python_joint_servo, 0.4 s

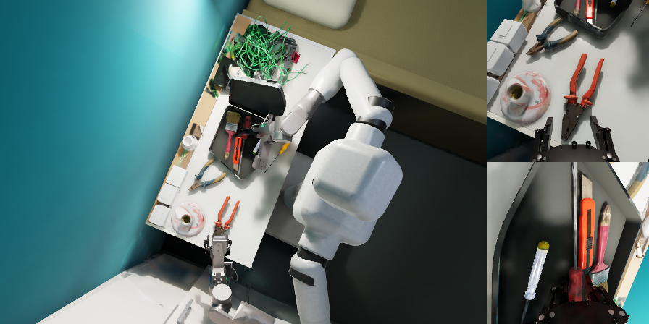R joints 33 46 -72 -127 -52 56 68, 340 -105 29, 46 9 -88, 85 24 47, 29. L joints 58 50 -42 -123 -14 12 -63, 263 310 83, 33 -56 -76, -91 -41 -9, 61. Camera 233 152 1397, 5 -11 -99, -90 -43 0
right.servo_j([0.578, 0.806, -1.255, -2.209, -0.916, 0.978, 1.195])
right.gripper.move(0.029)
left.servo_j([1.005, 0.872, -0.735, -2.141, -0.244, 0.216, -1.102])
left.gripper.move(0.061)

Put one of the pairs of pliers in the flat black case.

right.servo_j([0.604, 0.813, -1.261, -2.241, -0.930, 0.999, 1.249])
right.gripper.move(0.036)
left.servo_j([0.996, 0.882, -0.696, -2.128, -0.234, 0.206, -1.074])
left.gripper.move(0.062)
